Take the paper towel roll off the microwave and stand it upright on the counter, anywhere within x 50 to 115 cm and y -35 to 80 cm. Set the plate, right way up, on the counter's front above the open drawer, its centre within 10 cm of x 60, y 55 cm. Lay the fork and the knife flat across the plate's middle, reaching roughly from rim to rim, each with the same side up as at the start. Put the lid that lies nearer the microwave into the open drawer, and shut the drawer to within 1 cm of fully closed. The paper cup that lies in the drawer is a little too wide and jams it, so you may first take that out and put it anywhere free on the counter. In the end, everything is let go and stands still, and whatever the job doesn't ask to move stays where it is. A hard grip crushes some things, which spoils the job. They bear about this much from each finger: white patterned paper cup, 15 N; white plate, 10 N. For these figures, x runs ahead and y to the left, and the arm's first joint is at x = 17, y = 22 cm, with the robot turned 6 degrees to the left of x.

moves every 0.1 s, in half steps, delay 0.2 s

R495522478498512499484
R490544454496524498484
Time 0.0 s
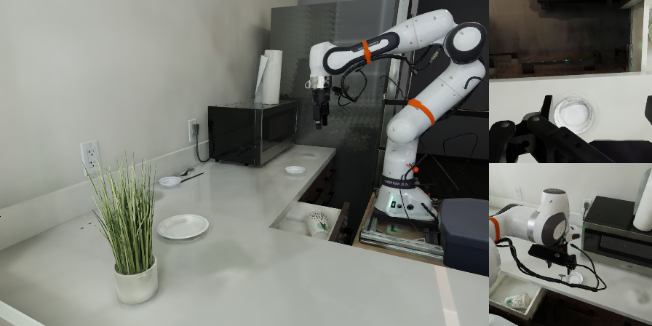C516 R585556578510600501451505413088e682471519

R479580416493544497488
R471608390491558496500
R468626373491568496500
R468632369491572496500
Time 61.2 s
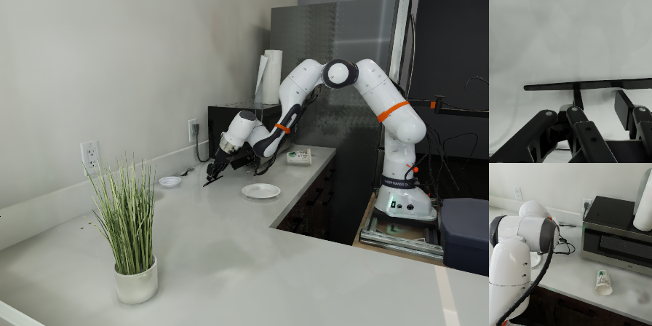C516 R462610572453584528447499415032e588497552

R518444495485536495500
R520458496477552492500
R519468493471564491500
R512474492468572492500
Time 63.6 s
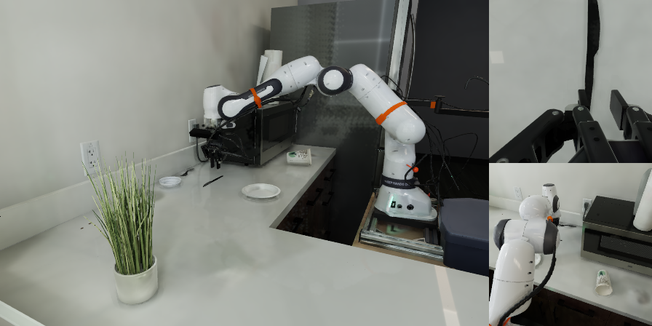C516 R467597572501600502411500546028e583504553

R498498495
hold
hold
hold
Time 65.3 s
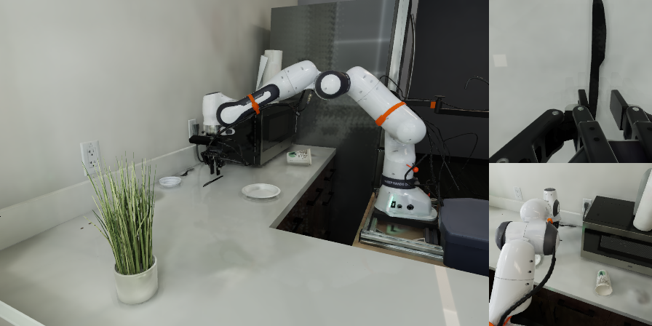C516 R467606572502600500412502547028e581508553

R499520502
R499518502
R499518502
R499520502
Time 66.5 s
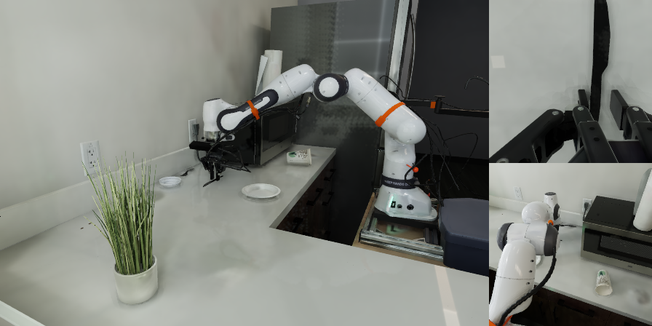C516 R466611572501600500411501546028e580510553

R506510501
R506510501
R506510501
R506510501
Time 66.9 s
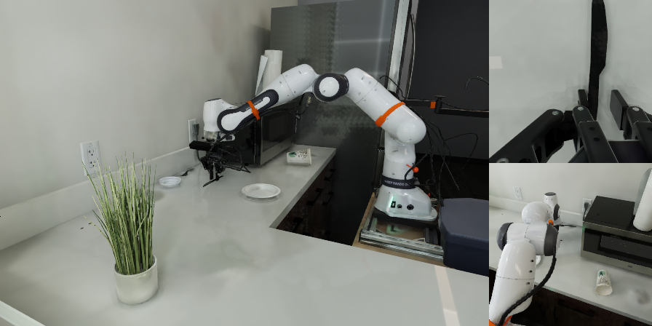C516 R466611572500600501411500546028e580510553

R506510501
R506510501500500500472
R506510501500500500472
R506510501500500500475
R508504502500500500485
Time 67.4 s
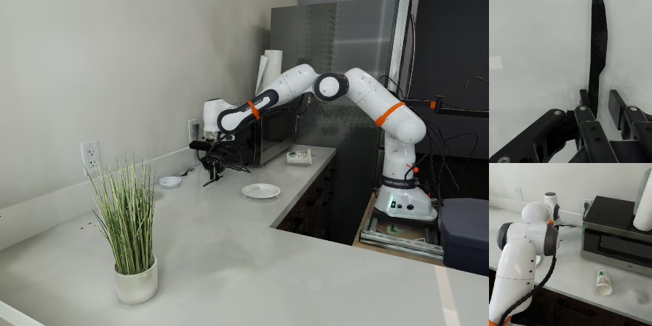C516 R466611572500600501411500546020e580509553

R508504502500500500490
R508504502500500500490
R508504502498500499490
R508504502
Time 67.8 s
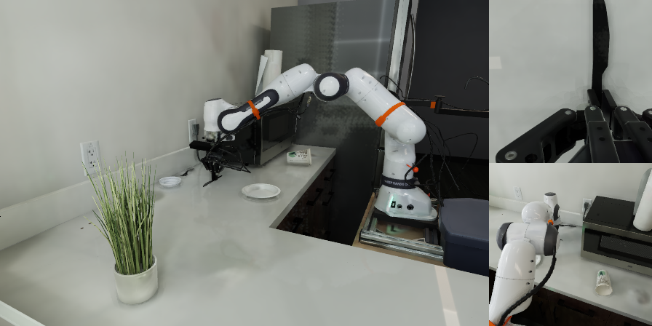C516 R466611572500600501411499546010e581509553

R508504502
R508504502
R508504502
R508476502
R508448502
R519416491501494498490
R532388482501486498490
R572396454500468496490
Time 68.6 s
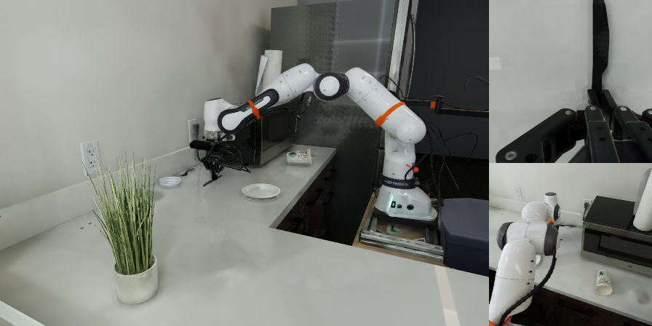C516 R466610572499600500411499546010e581508553

R608416428500452496490
R642446406500438496490
R661466398502430496490
R672474398501424498490
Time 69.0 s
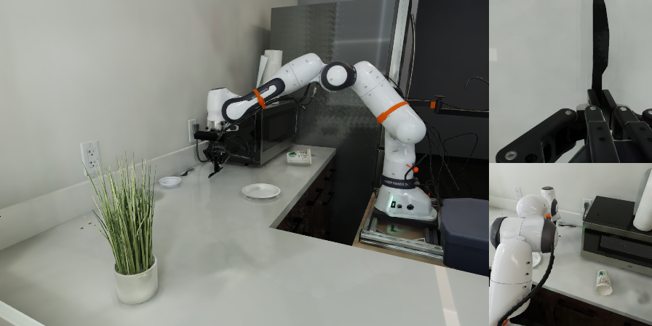C516 R471599567499600500405499531010e587498551

R676476402503422499490
R674474408504422502490
R669472410503422503490
R650476421505432504490
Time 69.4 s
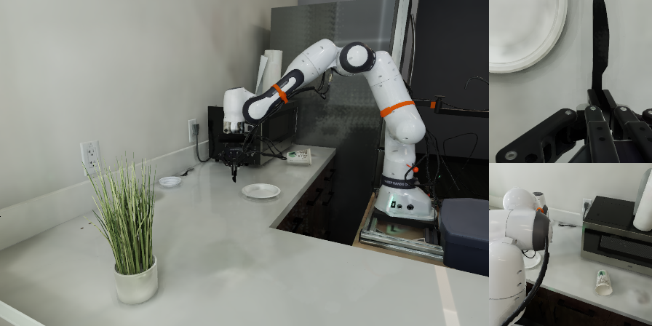C516 R492599551500600498400500494010e601483547

R631480430503440503490
R593500455503458503490
R559516472503472503490
R528524491502484505490
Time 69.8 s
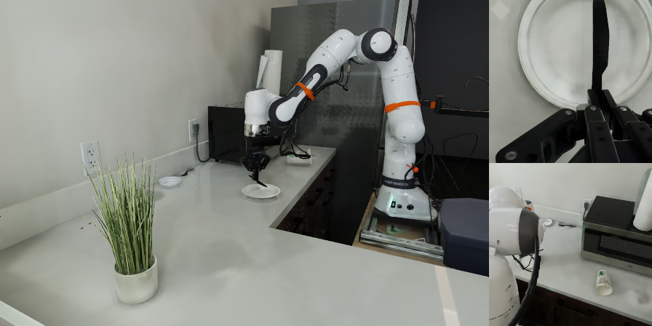C516 R513600538501600499408500460010e614473543

R508524497501490503490
R496510500501494503490
R487498500
R482490501
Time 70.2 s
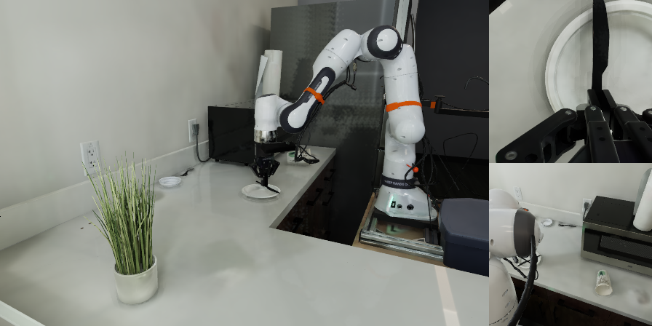C516 R520605535501600499412500453010e617472541

R482486501
R482486501
R484486501
R487486500
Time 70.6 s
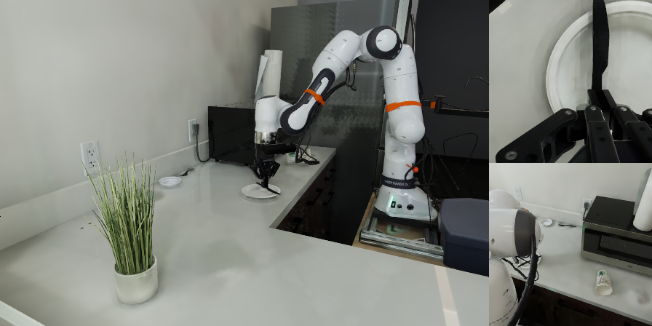C516 R520606535500600499412500452010e617472542

R490490502
R497494503
hold
R504500502
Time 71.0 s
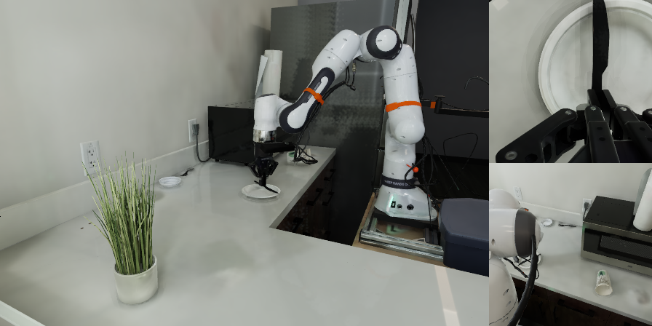C516 R518604535498600499413498452010e617472542

R504502500
R504502500
hold
hold
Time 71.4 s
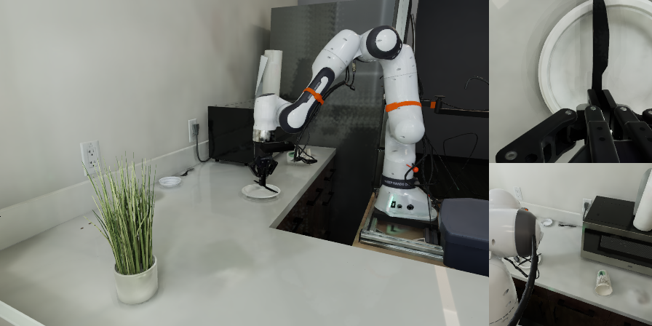C516 R518604536499600499413499451010e617472542

hold
hold
R501500498500502500514
R501500498500502500511
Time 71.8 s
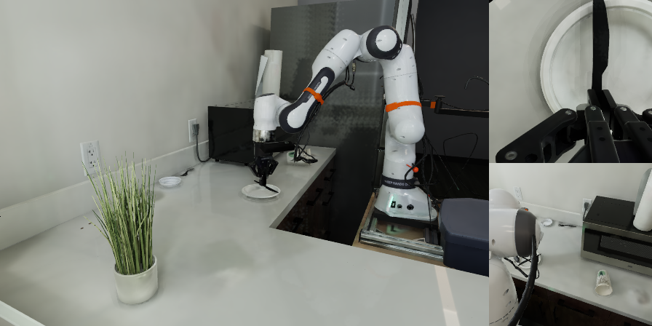C516 R518604536499600500413499451010e617472542

R501500498500502500511
R501500498
R500502500
R500502500
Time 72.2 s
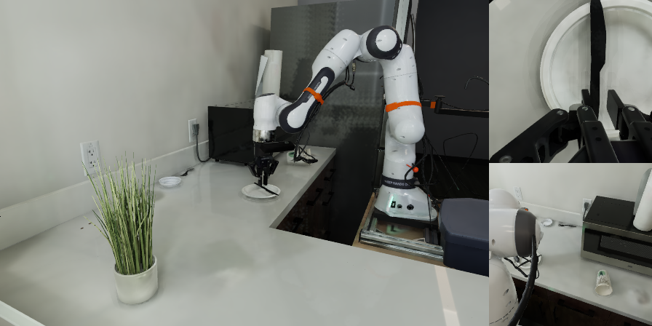C516 R518604536499600500412499452021e617472542

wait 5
R497470501
R495442502
R472432518504492506500
R451432535508488510500
R416452563514476517500
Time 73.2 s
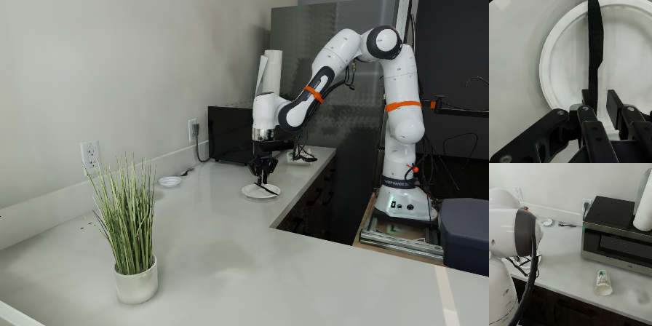C516 R516601536499600500412499452021e617472542

R388474587519470522500
R363494602521464525500
R343508608522462530500
R335516607522460530500
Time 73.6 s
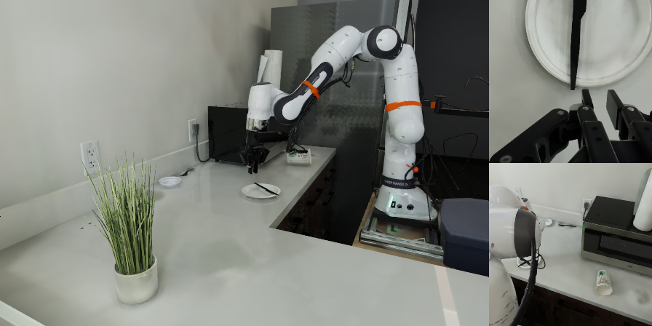C516 R506593545491599508417497444021e616472543

R329518604522460530500
R327514604522458530500
R326510603523458530500
R325508605525458531500
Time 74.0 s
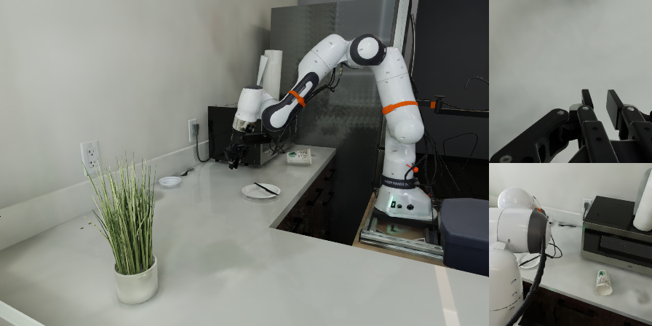C516 R484594561475595517429494430021e606479548

R323508604525458531500
R323508604525458531500
R320508605527458532500
R329506600525460531500
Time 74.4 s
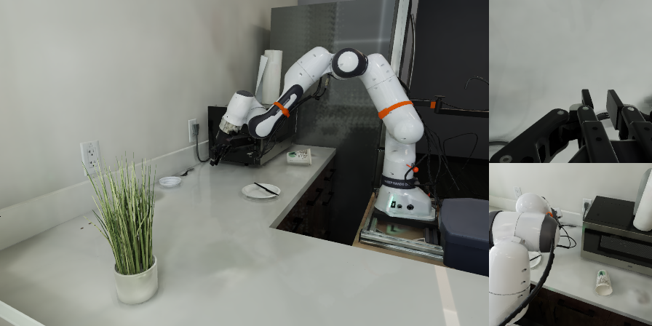C516 R462594577458588522444494417021e594490554

R339506593523462530500
R366504573519468526500
R386502558516474523500
R419498533512482517500
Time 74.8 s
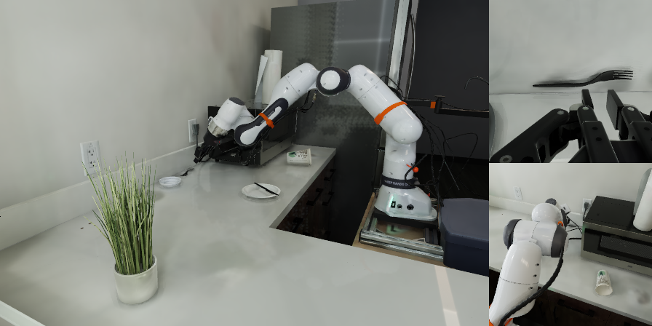C516 R441595592444580523459498409021e585506561

R445494514508486512500
R464490501505490509500
R476488495503492508500
R484490497504492506500
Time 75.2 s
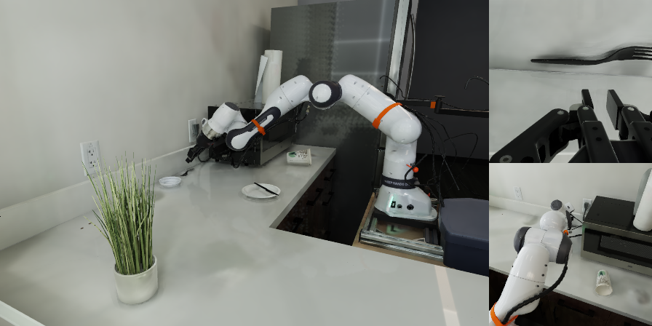C516 R432597598438575523465500406021e580518565

R488492497504492506500
R490496498503494503500
R495500498
hold
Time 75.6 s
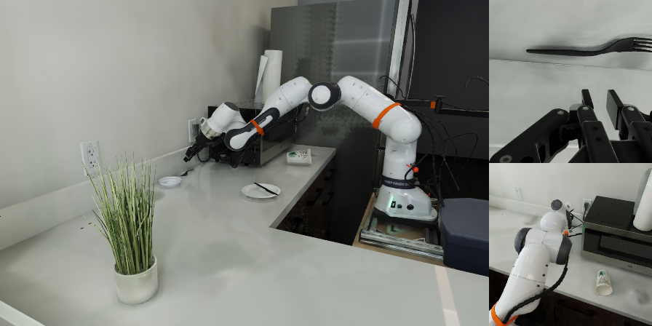C516 R430595597436574522468500405021e580520565

hold
hold
hold
hold
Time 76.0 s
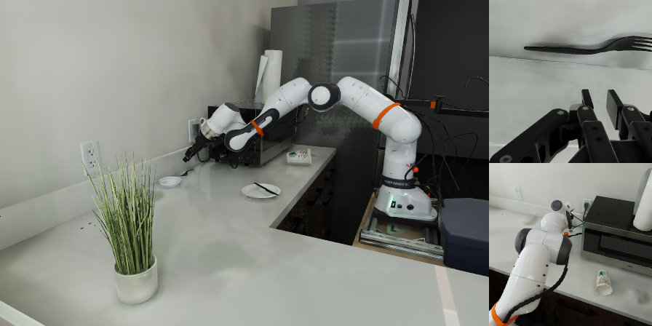C516 R429596597435573522469501405021e579521565

R490522502497500501519
R481540502497498501519
R479544503497498501516
R476548504500498500507
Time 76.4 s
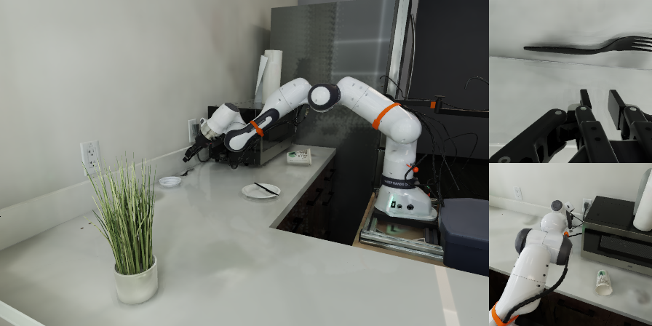C516 R429596597435573522469501405028e579522565

R478544505
R479536503
R482528501
R483524499
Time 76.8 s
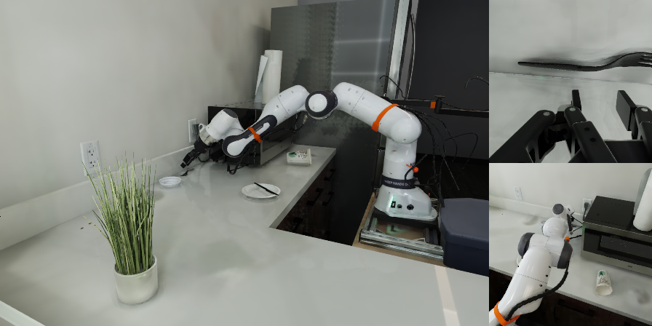C516 R427603598435573520470500404040e577529566

R486520496
R489520495
R492514494
R494512493
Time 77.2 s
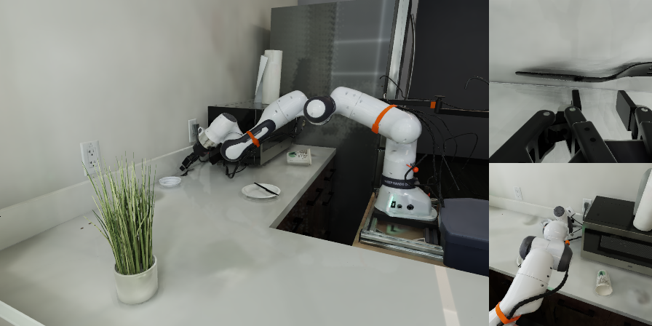C516 R425607599434572520471500404040e576534566

R494512493
R497512492
R497514492
R497510492
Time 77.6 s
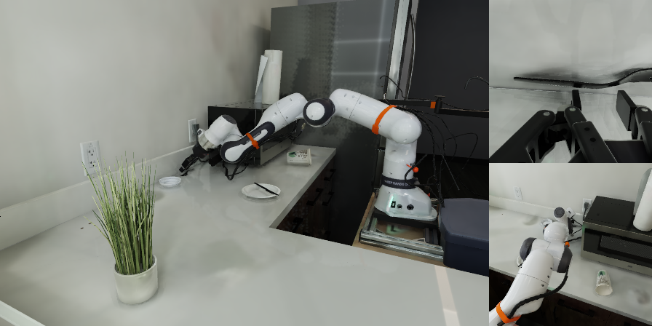C516 R424609599434572520470500404040e576537565

R497506492
R497504492
R498502490
R500504491
